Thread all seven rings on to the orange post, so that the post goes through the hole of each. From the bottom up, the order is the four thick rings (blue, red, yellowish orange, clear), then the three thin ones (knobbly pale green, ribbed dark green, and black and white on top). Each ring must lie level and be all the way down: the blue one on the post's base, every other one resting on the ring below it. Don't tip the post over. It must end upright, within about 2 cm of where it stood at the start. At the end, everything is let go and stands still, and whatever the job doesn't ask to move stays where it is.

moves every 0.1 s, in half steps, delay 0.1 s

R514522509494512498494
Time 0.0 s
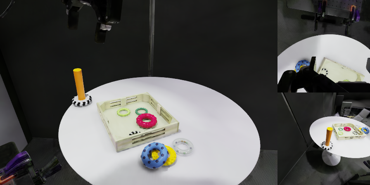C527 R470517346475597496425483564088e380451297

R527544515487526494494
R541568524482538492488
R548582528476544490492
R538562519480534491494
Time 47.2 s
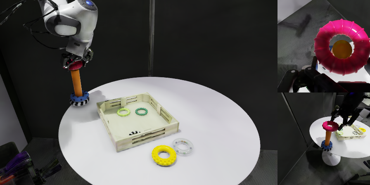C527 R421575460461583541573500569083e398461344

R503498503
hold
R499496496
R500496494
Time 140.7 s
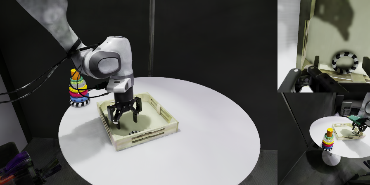C527 R487616399507599487584501555077e409474358

R535516488497510497500
R532512491497508497500
R529508495499508497500
R527508494499506497500
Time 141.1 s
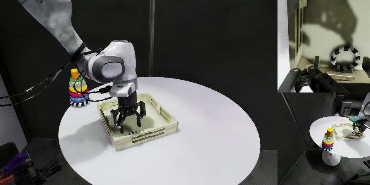C527 R490619396507599486586501550077e411476359

R527506494499506497500
R527506494497506497500
R524504497499506496500
R521502500
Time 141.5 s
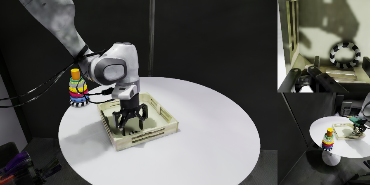C527 R492620394507599485588501548077e412477359

R516500503
R513498504
R513496504
R513496504
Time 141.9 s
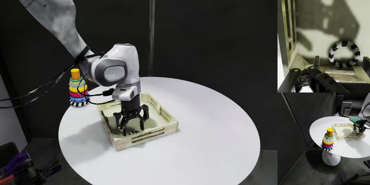C527 R493621394507599485588500547077e413478360

R511498504
R508500502
hold
hold
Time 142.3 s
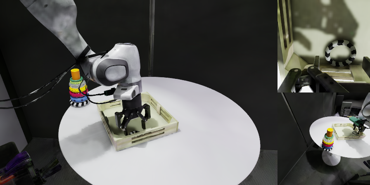C527 R495620394508599485589499547077e413478360

hold
R496498501
R496498501
R496498499
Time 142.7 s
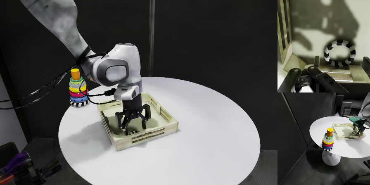C527 R495621394508599485589499547077e413479360

R496498499
R497498497
R497498497
R497500497
R499508497
R499514496
R501520496497500501500
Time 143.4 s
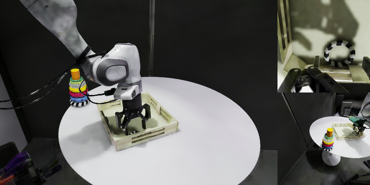C527 R495621394509598485589499546077e413479361

R503522497
R506520500
R508520502
R510520503
